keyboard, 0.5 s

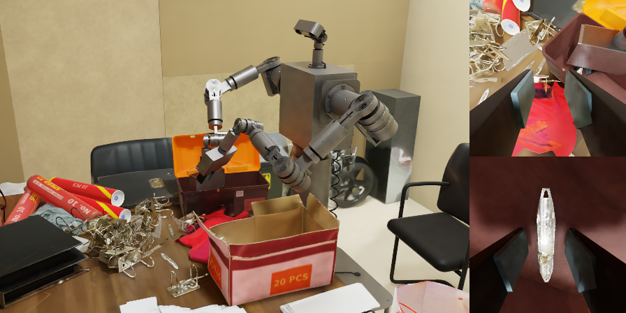R -111 908 1903, 1 100 0, 74 -1 67, 40. L -117 722 1750, -48 82 32, 56 0 83, 33. Camera 934, 0 34 94, 100 0 0

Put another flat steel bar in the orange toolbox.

R> a14 r21 x1 L> x1
